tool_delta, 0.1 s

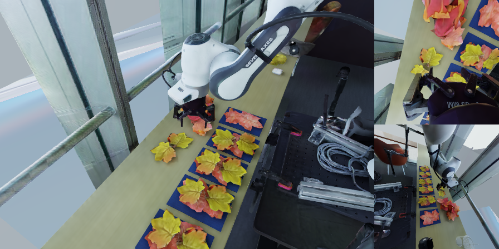R 25 571 610, 0 100 7, 99 1 -12, 86. Camera 682, 0 68 73, 100 0 0

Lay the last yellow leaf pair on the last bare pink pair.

R475467490498494505499
